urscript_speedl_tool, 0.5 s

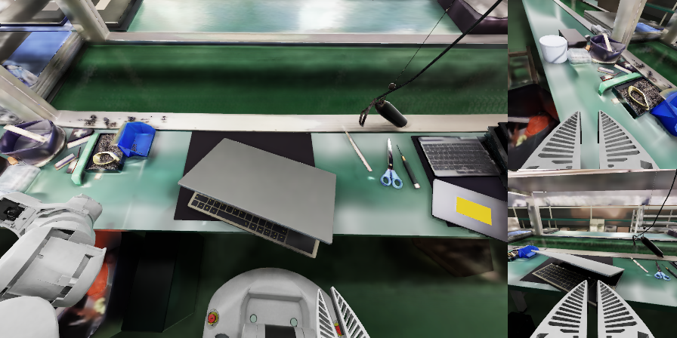R 116 396 -37, -13 31 94, 99 0 14, 15. L -447 479 148, -62 67 42, 47 -12 88, 28. Base. Camera 554, -1 89 46, 100 1 0

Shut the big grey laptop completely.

speedl(in_tool([0.000, 0.000, 0.000, 0.00, 0.00, 0.00]), a=5) # right
rq_move(222) # right
speedl(in_tool([0.000, 0.000, 0.000, 0.00, 0.00, 0.00]), a=5) # left
rq_move(197) # left
set_base([0.050, 0.000, 0.000])
